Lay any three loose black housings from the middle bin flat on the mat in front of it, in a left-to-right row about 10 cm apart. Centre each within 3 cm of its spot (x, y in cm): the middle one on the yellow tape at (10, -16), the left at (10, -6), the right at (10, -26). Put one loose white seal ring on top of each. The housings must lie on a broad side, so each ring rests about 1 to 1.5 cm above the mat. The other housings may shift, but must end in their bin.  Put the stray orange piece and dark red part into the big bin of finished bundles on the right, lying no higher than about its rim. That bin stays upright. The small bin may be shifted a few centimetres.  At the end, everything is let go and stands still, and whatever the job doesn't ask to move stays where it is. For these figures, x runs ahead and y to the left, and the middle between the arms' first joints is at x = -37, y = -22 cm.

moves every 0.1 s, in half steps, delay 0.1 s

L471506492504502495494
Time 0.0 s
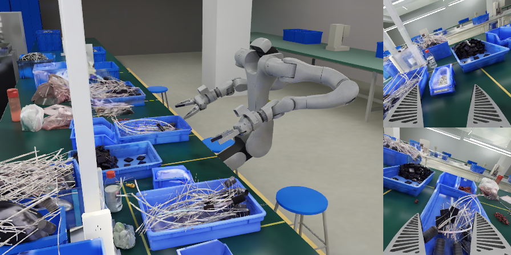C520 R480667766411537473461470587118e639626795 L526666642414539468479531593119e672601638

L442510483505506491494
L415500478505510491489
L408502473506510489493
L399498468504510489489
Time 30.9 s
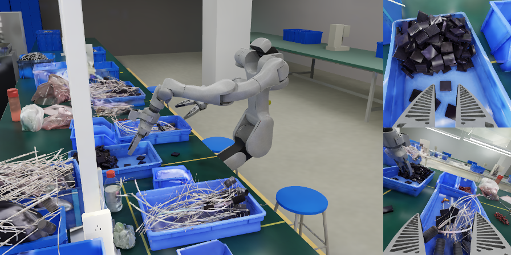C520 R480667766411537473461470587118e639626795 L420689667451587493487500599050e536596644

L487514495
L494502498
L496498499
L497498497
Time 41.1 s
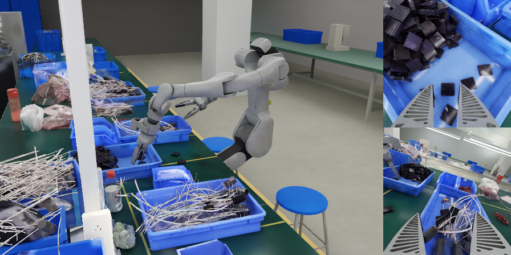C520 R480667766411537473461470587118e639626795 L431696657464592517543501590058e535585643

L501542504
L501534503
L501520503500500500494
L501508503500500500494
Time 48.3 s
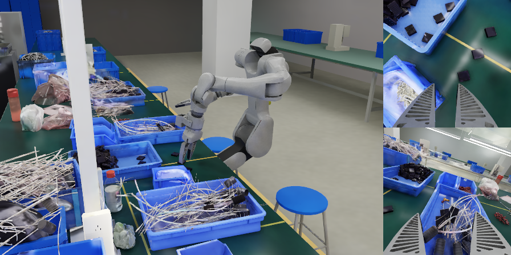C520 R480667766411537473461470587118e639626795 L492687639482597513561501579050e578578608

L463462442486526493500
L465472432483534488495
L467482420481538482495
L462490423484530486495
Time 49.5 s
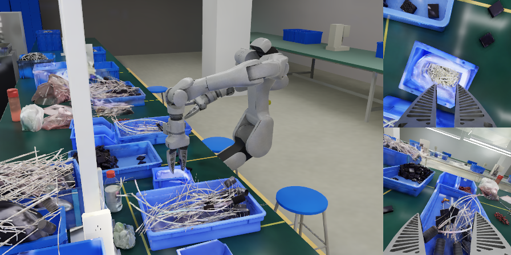C520 R480667766411537473461470587118e639626795 L483686610502600498584500554044e557568621

L497498503
L497498503
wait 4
L500522500
L500544500
L506554502
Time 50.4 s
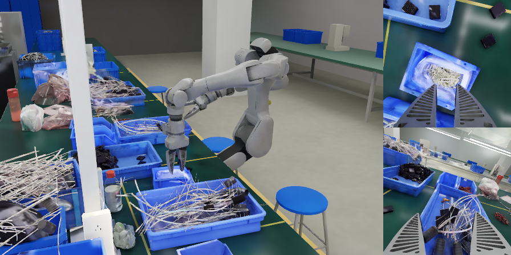C520 R480667766411537473461470587118e639626795 L482688610501600498584500554044e556569621

L506548502
L504536501
L503528503
L501518503e494496506
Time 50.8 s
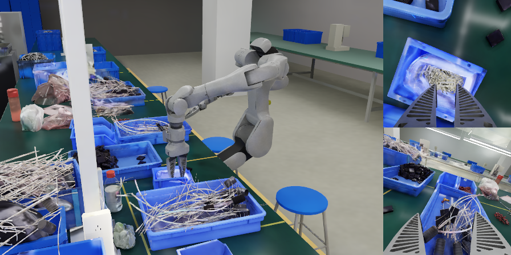C520 R480667766411537473461470587118e639626795 L483696610501600498584500554044e555573621

L502512501e494492506
L499502497499502502495
L501502498500502500495
L506502500501500498494
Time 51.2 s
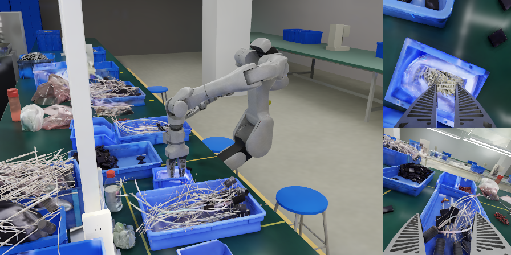C520 R480667766411537473461470587118e639626795 L482697610500600498584500554040e554572622

L506504500501500498494
L506504500500500500494
L504502499500500500494
L504502499501500498495
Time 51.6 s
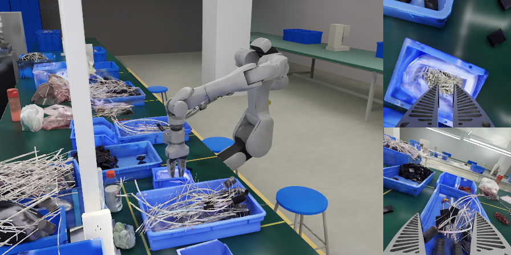C520 R480667766411537473461470587118e639626795 L482697610500600499584500554034e554572622

L504502499501500498495
L502472501500500500507
L502442501
L494420498
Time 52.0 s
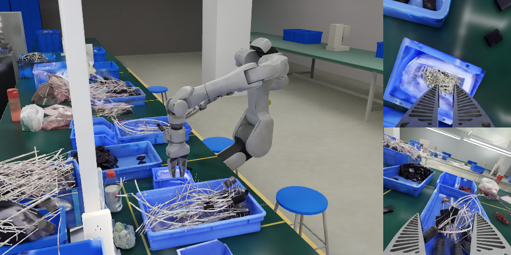C520 R480667766411537473461470587118e639626795 L483695611502600499584499554033e555571622

L494416494
L495446492
L495478492e500480506
L498496495e495490507
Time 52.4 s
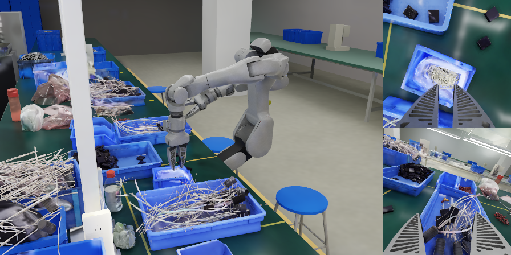C520 R480667766411537473461470587118e639626795 L484683611501600499584499554033e557564621

L490490498
L492492499
L492494499
L496496499
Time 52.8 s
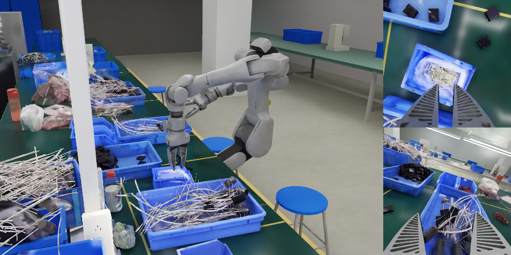C520 R480667766411537473461470587118e639626795 L483683611501600499584499554033e557563622

L496498499
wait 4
L497500531500502500500
L497500563500506500500
L497500601500508500500
L496500622500508500500
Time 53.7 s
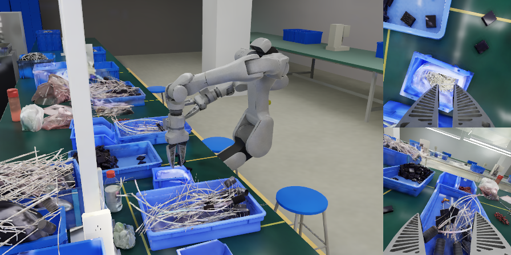C520 R480667766411537473461470587118e639626795 L482682618500600498586501552033e556562623

L497500633501510498500
L499502632501512498500
L501504632501512498500
L503506633501510498500
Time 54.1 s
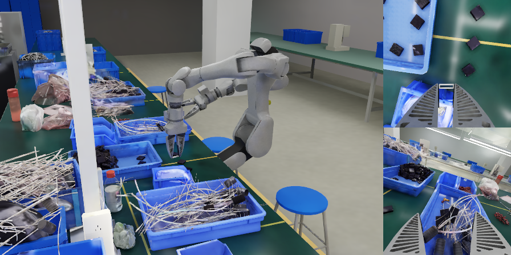C520 R480667766411537473461470587118e639626795 L480682640500600498589501546033e552561627

L502508635499510496500
L503512633499510496500
L502522630501510498500
L503532628501508498500
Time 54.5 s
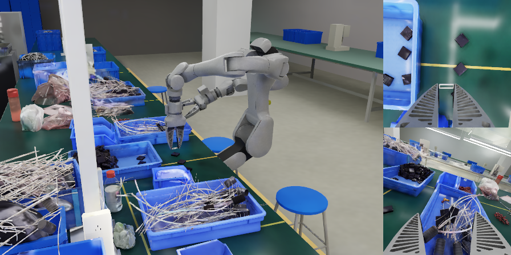C520 R480667766411537473461470587118e639626795 L478682666500600498592501540033e543562637

L507544622499506496500
L507552617499506496500
L508556594
L509554576
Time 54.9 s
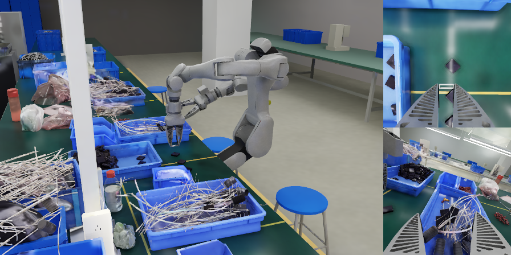C520 R480667766411537473461470587118e639626795 L476690692499600498594501535033e534569651

L510556542e483524541
L511556521e490520528
L504540506
L507530505
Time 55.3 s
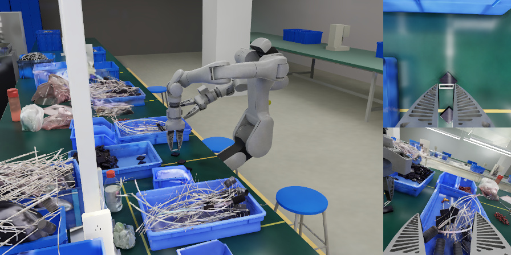C520 R480667766411537473461470587118e639626795 L477699699500600498594501535033e530574658

L508524501
L506522500
L504514499e498494510
L503508497e499490508
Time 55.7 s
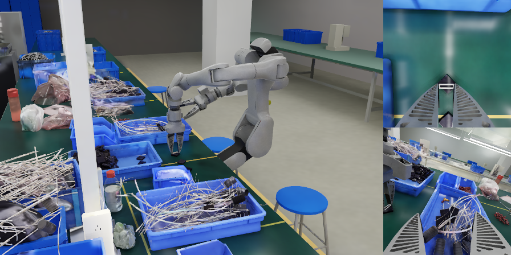C520 R480667766411537473461470587118e639626795 L477704700501600499594500535033e530577659

hold
hold
L504502499
L504502499
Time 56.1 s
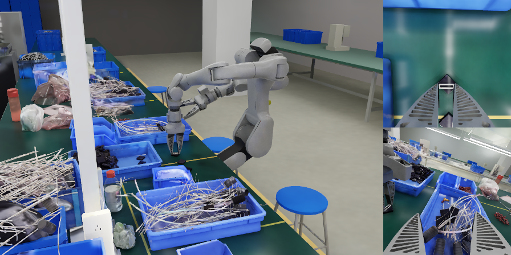C520 R480667766411537473461470587118e639626795 L477704700500600499594500534033e529576660

L504500499
hold
hold
L503502499500502500514
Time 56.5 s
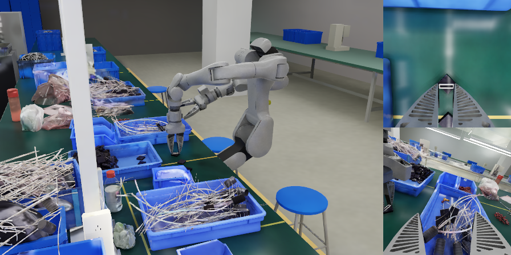C520 R480667766411537473461470587118e639626795 L477704700501600499594500535033e529576661

L503500499500502500511
L500500500500500500506
hold
hold
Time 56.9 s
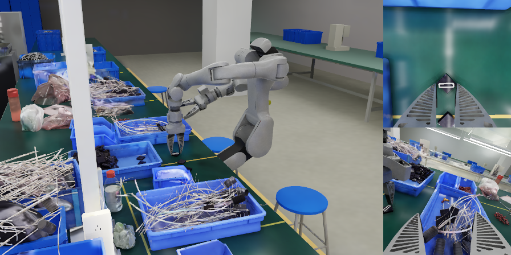C520 R480667766411537473461470587118e639626795 L478704700501600499594500534044e530575660

hold
L501472498
L500446494
L499434472
L501438451
L504440418
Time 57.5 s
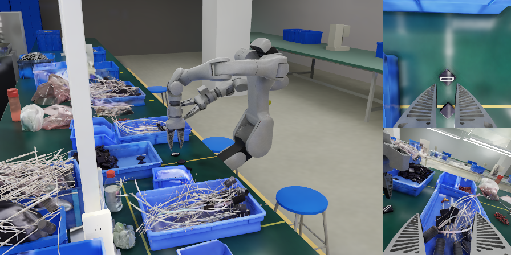C520 R480667766411537473461470587118e639626795 L478695696501600499594500534044e532569657

L506438396e543432439
L501444375e550438431
L501448373
L505468363
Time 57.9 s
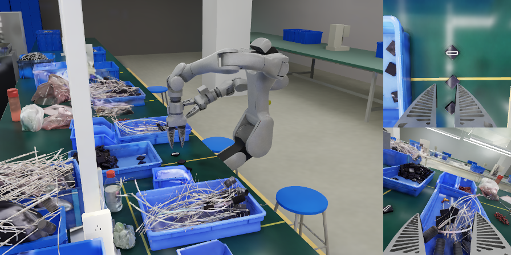C520 R480667766411537473461470587118e639626795 L480686679502600498594499534044e538560647

L505480363
L507488364
L507492364
L505494363e548510445
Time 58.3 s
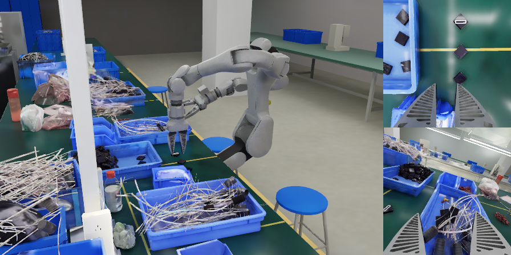C520 R480667766411537473461470587118e639626795 L482683648502600498594499534044e549556633

L504494365e543516452
L510508383
L511516398
L506520430
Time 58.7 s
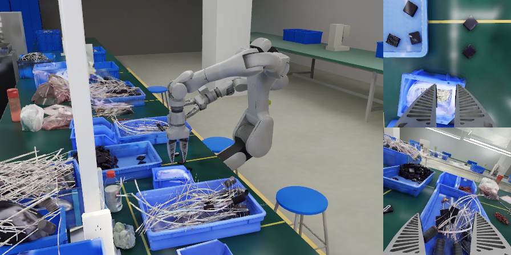C520 R480667766411537473461470587118e639626795 L483683624501600499594500534044e556558625

L505520451
L504514476
L504506489
L503502497
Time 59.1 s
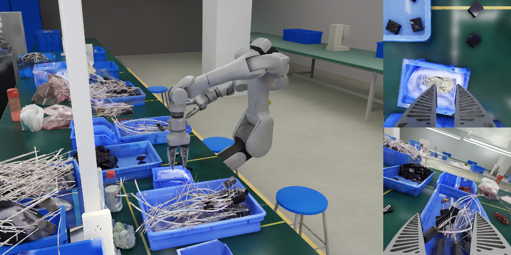C520 R480667766411537473461470587118e639626795 L484685616500600499594500535044e557561623

L503500497
L503500497
hold
hold
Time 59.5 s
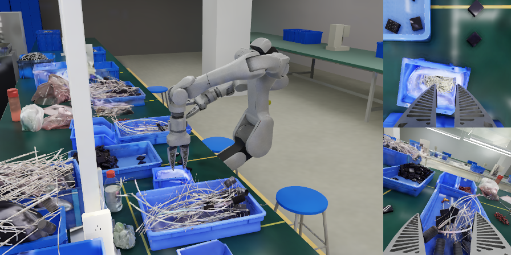C520 R480667766411537473461470587118e639626795 L484686616501600499594500535044e557561623

hold
L500522500
L500546500
L500552500
L502548501
L499534502
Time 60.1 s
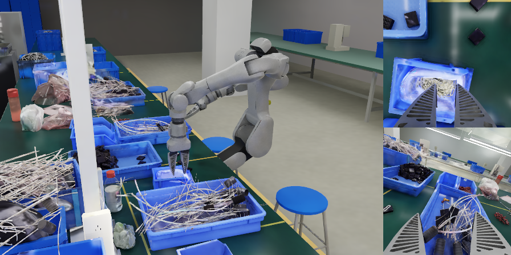C520 R480667766411537473461470587118e639626795 L484692615501600498594500534044e555564623

L499526502
L497516501
L496508501
L496504501499502502495
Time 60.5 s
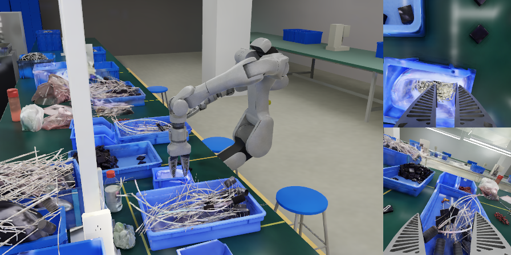C520 R480667766411537473461470587118e639626795 L485697615501600498594499534044e554567623

L497504501499502502495
L499502504500500500494
L499500502500500500494
L500500500500500500494
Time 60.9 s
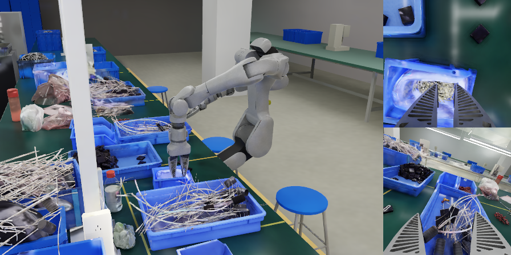C520 R480667766411537473461470587118e639626795 L484697615501600498594500533036e554567623

L500502500500500500494
L500502500500498500494
L500500500500498500495
L500500500500500500507
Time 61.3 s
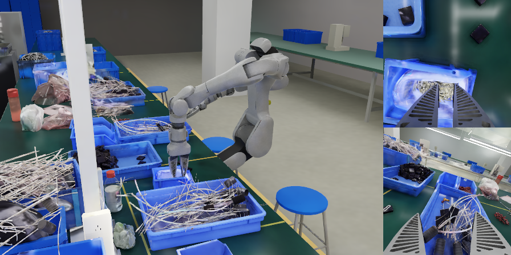C520 R480667766411537473461470587118e639626795 L484697615501600498594500533033e554567623

L499470502
L499440502
L496420499
L497420497
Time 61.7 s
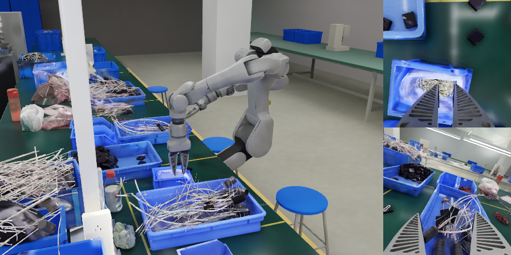C520 R480667766411537473461470587118e639626795 L485691616501600498594500533033e555564623

L497450497
L497480497e502482505
L501496498e498490506
L495494502
